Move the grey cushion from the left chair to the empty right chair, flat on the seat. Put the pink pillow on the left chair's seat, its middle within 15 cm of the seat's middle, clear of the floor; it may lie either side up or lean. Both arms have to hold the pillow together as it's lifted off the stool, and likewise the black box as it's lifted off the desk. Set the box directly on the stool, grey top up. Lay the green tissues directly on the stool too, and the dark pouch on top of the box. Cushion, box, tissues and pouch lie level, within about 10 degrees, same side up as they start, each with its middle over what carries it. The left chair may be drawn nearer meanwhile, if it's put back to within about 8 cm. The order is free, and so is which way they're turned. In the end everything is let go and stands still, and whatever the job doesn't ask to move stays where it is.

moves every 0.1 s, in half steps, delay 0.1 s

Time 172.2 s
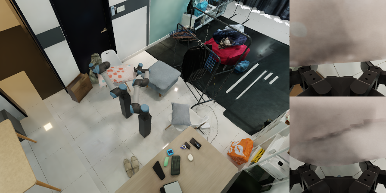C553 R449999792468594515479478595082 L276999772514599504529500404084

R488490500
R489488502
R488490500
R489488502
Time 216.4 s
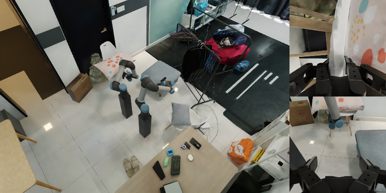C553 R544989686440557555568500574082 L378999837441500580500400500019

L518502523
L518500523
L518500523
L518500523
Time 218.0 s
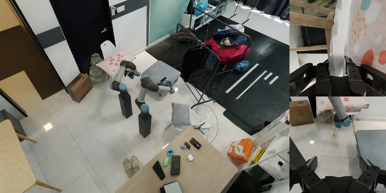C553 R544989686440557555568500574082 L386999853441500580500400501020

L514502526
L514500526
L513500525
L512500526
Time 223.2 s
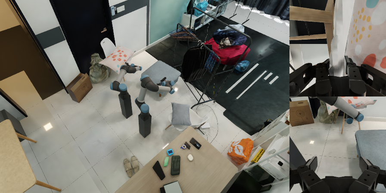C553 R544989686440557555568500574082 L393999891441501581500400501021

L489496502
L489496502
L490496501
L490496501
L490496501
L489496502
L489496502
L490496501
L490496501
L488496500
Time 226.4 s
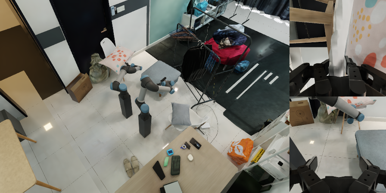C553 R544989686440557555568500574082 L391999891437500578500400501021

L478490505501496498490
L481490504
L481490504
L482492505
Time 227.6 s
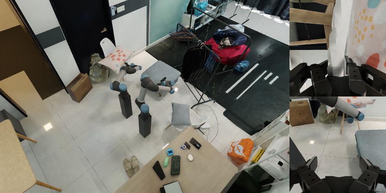C553 R544989686440557555568500574082 L390999890436501577501400502021

hold
L501496503
L501496503
L501496503
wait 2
L502502501
L502504501
L503504499500500500521
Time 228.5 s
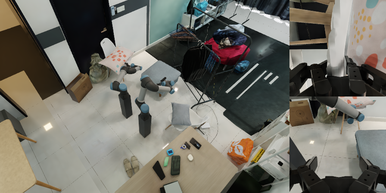C553 R544989686440557555568500574082 L390999890436501577500400502021

L501504498497500501521
L501504498497500501521
L501504498497500501514
L501506498
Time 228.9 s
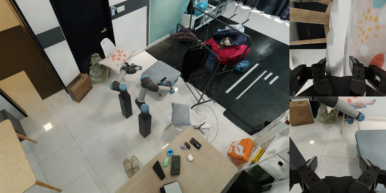C553 R544989686440557555568500574082 L390999891436501577500400502042

L499506497
L499506497
L499506497
L499504497
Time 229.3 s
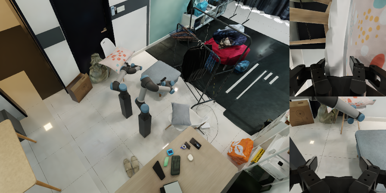C553 R544989686440557555568500574082 L390999890436501577500400502042

L499504497
L499504497
hold
L505502492
L511502486
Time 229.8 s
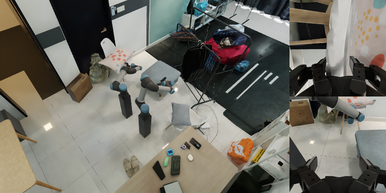C553 R544989686440557555568500574082 L390999890436502577500400503042

L515500484
L516498486
L514498485
L515498488
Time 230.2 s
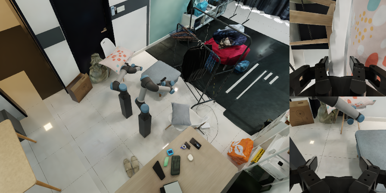C553 R544989686440557555568500574082 L392999887436502577501400503042

L514498490
L513498491
L511498490
L511498493
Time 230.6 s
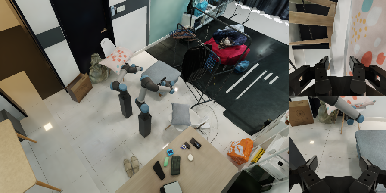C553 R544989686440557555568500574082 L393999885436502577501400503042

L511498493
L511498493
L511498493
L510498495
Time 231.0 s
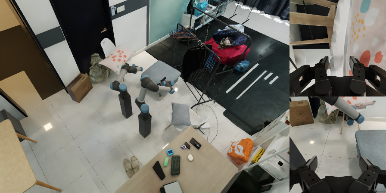C553 R544989686440557555568500574082 L394999884436502577501400503042

L510498495
L508498495
L509498496
L508498495
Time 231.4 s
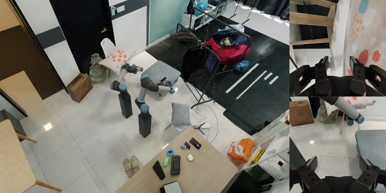C553 R544989686440557555568500574082 L395999883436502577501400503042

L510498495
L509500494
L509500496
L508500495
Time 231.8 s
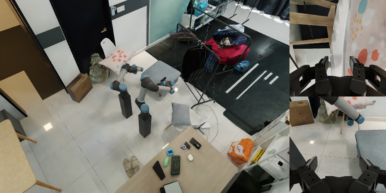C553 R544989686440557555568500574082 L396999883436502577501400503042

L508498495
L509498494
L509498496
L508498498
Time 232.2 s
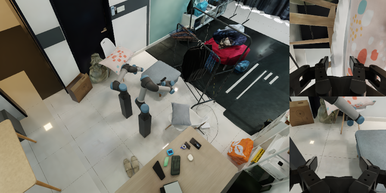C553 R544989686440557555568500574082 L396999882436502577501400503042

L506498499
L506498499
L506500499
hold
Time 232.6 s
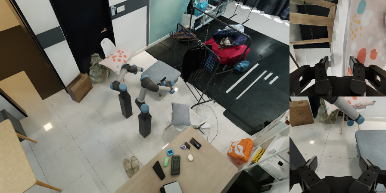C553 R544989686440557555568500574082 L397999882436502577501400503042

hold
hold
L508502491
L531504465
L556504431
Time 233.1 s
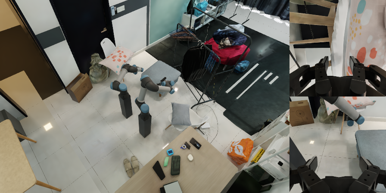C553 R544989686440557555568500574082 L398999880436502577501400503042

L572502401
L568498389
L556496396
L534494427
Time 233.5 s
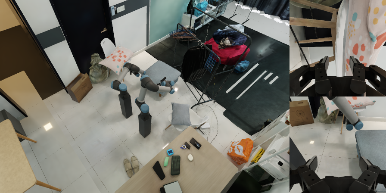C553 R544989686440557555568500574082 L409999863436502577501400503042

L515496465
L503498492
hold
hold
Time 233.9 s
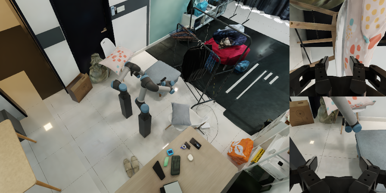C553 R544989686440557555568500574082 L413999857436502577501400503042

hold
L503496499499502502500
L509480496496504507500
L517458492488506516500
L525432487478508524500
L532412480471512531500
L535396470468516536500
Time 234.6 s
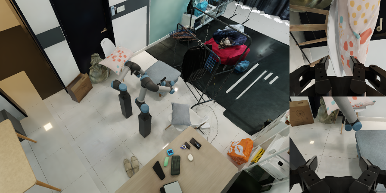C553 R544989686440557555568500574082 L416999855439503580514402514042

L537386460463520543500
L536378447459520550500
L533372433456522555500
L525372419456524558500
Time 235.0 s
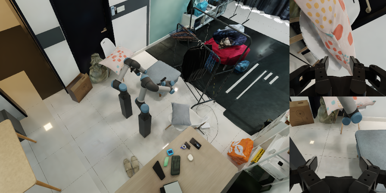C553 R544989686440557555568500574082 L423999846448507585544416533042

L518376407457528560500
L509384399459528561500
L500394391460528562500
L492406386461528561500
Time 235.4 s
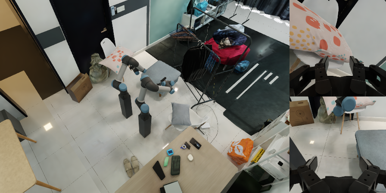C553 R544989686440557555568500574082 L425999830458512590573445541042

L487418383464528560500
L480434386466528557500
L475448390471528553500
L472460399474526548500
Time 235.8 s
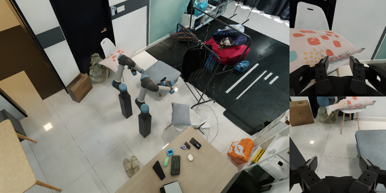C553 R544989686440557555568500574082 L422999809469519593593484534042

L474470410480522542500
L476480426485518535500
L480488445488514526500
L488496466492508516500
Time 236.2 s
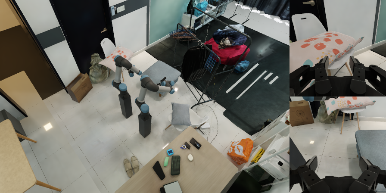C553 R544989686440557555568500574082 L417999794476523594597512522042

L495500485496504507500
L500502496
hold
hold
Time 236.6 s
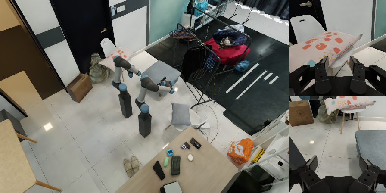C553 R544989686440557555568500574082 L417999791478524594597517519042

hold
R507498493500502500500
R530488472496512500500
R562474440490524501500
R591462406483538501500
R609452373480548502500
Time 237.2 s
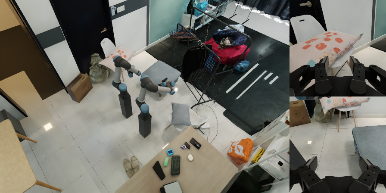C553 R553986677446560559576504565082 L417999791478524594597517518042

R614448343476558504500
R611444317474566507500
R596448300472574511500
R577450289472580511500
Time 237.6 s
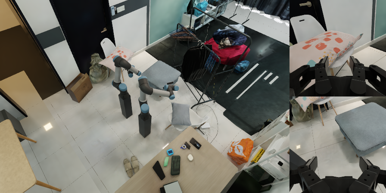C553 R571977651466568565593514534082 L417999791478524594597517518042

R553456285471582512500
R531464290473582513500
R509472302476582516500
R490480321479580515500
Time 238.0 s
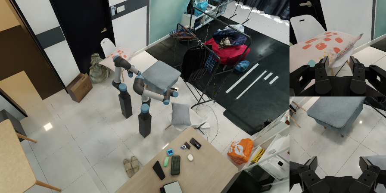C553 R580970613494578563596523481082 L417999791478524594597517518042

R477486346482574517500
R471492370486564515500
R471496396488554511500
R475500427492540509500
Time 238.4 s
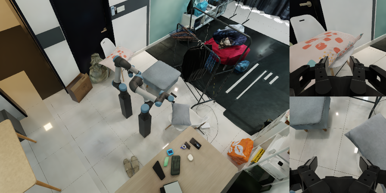C553 R577967586512584552575527440082 L416999791478524594597517518042

R483500456494526506500
R492502483498512503500
R496500495
hold
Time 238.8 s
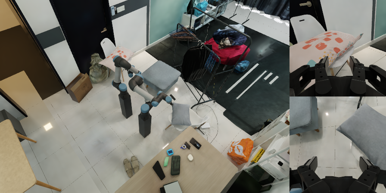C553 R574967578517587547564526428082 L416999791478524594597517518042

hold
hold
hold
R507498485499506502500
R528488444494520501500
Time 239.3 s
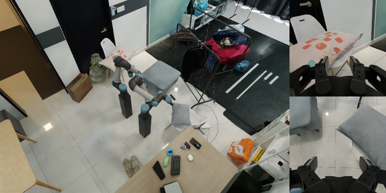C553 R574967578517587547564527428082 L416999791478524594597517518042

R553474382490542501500
R568458314484562499500
R568446252481582500500
R548434197478598500500
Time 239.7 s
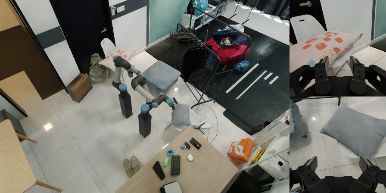C553 R584961549530590531536520409082 L416999791478524594597517518042

R524454290487568501500
R496448270487572499500
R463438230483586496500
R462444258485576498500
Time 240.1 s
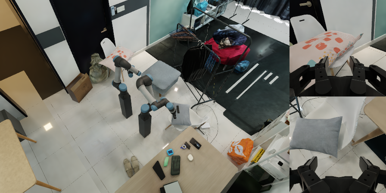C553 R586952511539592508494512401082 L416999791478524594597517518042

R428444263486578496500
R392436249483584494500
R401442276485574493500
R383446307487568494500
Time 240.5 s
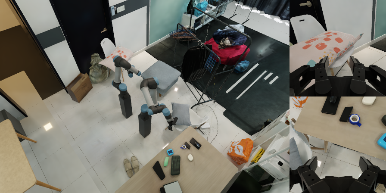C553 R572941463538590477443503418082 L416999791478525594597517518042

R363444316485568493500
R375450338487560494500
R386460378487548494500
R398466402490540494500
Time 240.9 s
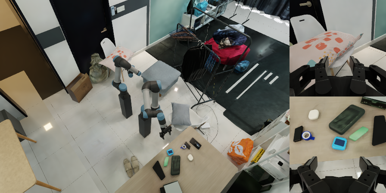C553 R551932434529586457417500444082 L416999791478525594597517518042

R397466404490540494500
R453484458497518498500
R489496488
hold
